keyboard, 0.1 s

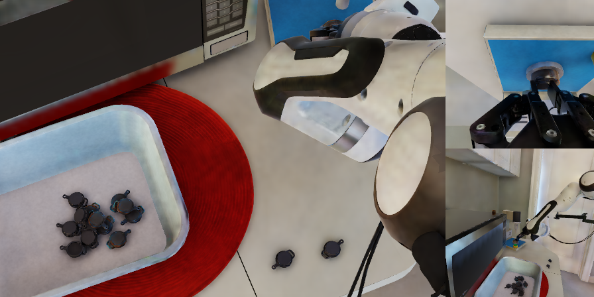R 186 893 677, -6 75 66, -100 1 -10, 22. Camera 954, 0 88 47, 100 0 0

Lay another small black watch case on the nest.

> x10
